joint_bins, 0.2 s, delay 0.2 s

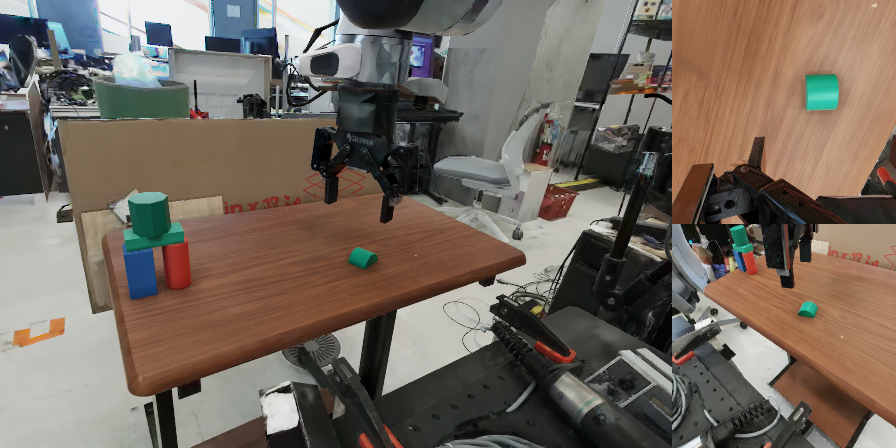R joints -17 14 19 -134 -11 147 -101, 515 26 82, 0 -2 -100, -93 -37 1, 88. Camera 115 314 275, 77 -49 -40, -51 -86 8

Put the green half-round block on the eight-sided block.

129 129 126 127 126 131 130 255
